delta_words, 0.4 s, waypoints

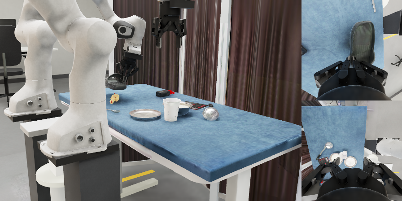R 67 67 1122, 0 100 -1, -81 -1 -59, 85. L -141 272 1613, -25 97 5, -94 -23 -26, 6. Camera 377, 0 24 97, 100 -1 0

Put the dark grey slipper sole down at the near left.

L left 44 down 11 away 21 cw 33 close 6
